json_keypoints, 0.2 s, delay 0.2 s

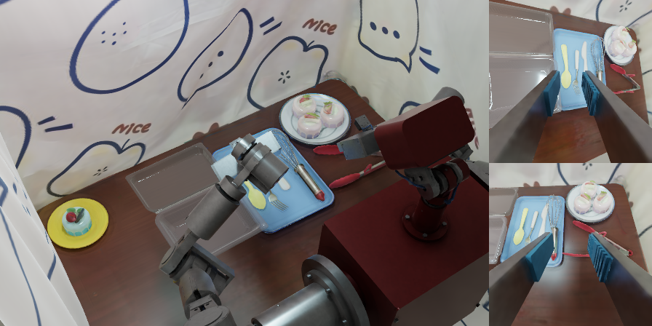R 385 -210 186, 64 -1 -76, -3 -100 -1, 42. L 451 37 187, 44 -31 -84, -11 -95 30, 27. Camera -305 516 1274, 54 -34 -77, -53 -85 0
{"right": {"points": [307.7, -207.9, 278.1, 386.0, -178.9, 186.6, 384.1, -240.4, 186.1]}, "left": {"points": [398.7, 75.1, 287.8, 448.8, 14.9, 193.8, 454.0, 59.9, 179.8]}}

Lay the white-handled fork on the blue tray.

{"done": true}
